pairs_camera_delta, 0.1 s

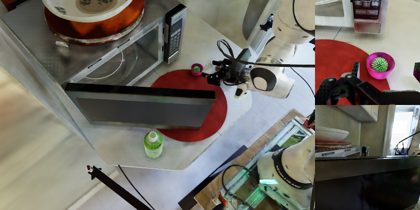R 230 -169 928, -70 -34 63, 64 -68 34, 84. Camera 826, 0 -45 -89

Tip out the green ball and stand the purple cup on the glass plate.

position x=-5 y=+0 z=+8 rotation rx=-0.1 ry=+0.1 rz=+0.0 grip=-1
